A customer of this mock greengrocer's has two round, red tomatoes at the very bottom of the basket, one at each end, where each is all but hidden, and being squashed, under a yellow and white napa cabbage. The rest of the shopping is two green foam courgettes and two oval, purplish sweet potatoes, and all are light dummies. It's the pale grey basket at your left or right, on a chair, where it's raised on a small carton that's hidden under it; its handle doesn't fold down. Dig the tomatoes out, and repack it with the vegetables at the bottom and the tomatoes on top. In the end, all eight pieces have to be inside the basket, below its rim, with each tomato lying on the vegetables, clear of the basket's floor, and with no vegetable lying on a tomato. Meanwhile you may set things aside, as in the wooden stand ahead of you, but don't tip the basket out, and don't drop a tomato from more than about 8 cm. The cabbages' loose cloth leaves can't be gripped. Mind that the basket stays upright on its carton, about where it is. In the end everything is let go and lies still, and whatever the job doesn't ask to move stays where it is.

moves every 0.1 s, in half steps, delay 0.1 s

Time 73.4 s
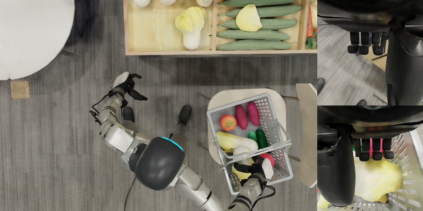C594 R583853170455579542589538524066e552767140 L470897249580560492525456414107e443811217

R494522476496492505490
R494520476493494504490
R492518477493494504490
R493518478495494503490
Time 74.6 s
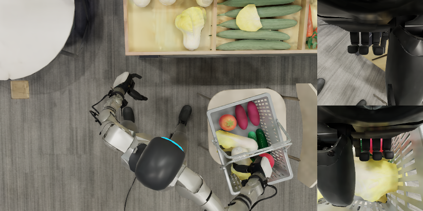C594 R582858169450577539586541529066e552773140 L470897249580560492525456414107e443811217

R496512486497496502490
R496512486494496502490
R495512484494496502490
R495512484494496502490
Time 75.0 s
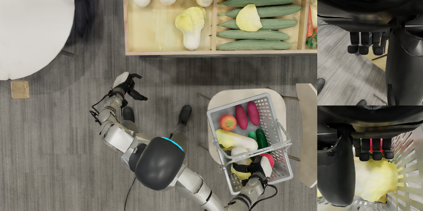C594 R582859169449577538585542531066e552774141 L470897249580560492525456414107e443811217

R495512484
R496512486
R496510486497496502490
R497508488
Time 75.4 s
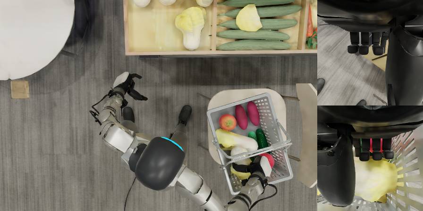C594 R582860168448577537585543531066e552775141 L470897249580560492525456414107e443811217

R497508488
R496508486
R494506487
R496504491
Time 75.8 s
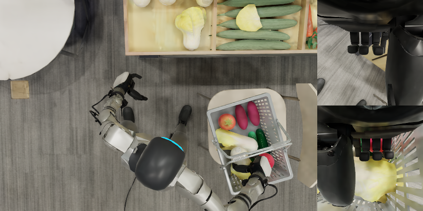C594 R582860168447577536584543532065e552776141 L470897249580560492525456414107e443811217

R496504493
R498502497
hold
hold
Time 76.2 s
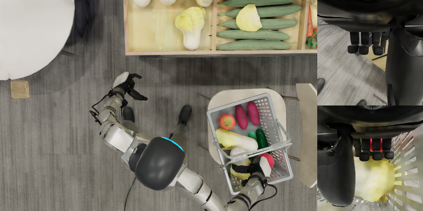C594 R582861167447577535584543532065e552776141 L470897249580560492525456414107e443811217

hold
R500500500500500500521
R500500500500500500521
R500500500500500500515
R500500500500500500505
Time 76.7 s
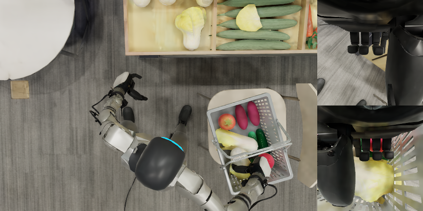C594 R582861167447577535584544532072e552776141 L470897249580560492525456414107e443811217

hold
hold
hold
R507488500497496499500
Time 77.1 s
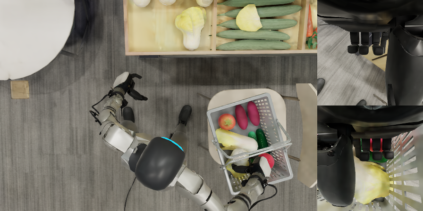C594 R582861167447577535584544532072e552776141 L470897249580560492525456414107e443811217

R515476497494492502500
R524456501489484502500
R531444504484480501500
R531440504479476501500
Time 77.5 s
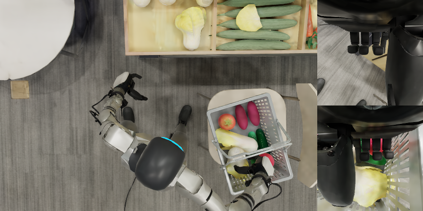C594 R585855166443578525581547536072e554773143 L470897249580560492525456414107e443811217

R527440504479474504500
R524448494473474506516
R522452479467476507516
R528452465462480503509
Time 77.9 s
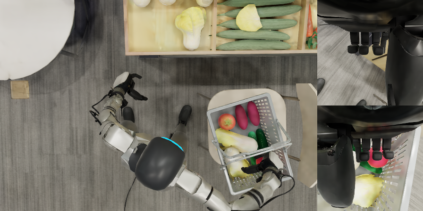C594 R588846169438578508573553542081e557770147 L470897249580560492525456414107e443811217

R534448457458484498505
R546432458456488491500
R556416461454490485500
R567402475460492476500
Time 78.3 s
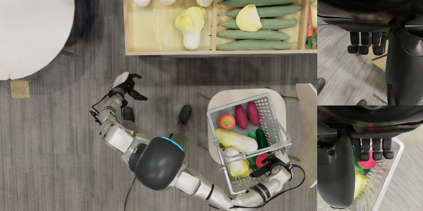C594 R596834165441579481570561537084e561769154 L470897249580560492525456414107e443811217

R574396485466494470500
R572392508474494464500
R566392524482492462500
R550396544490490463500
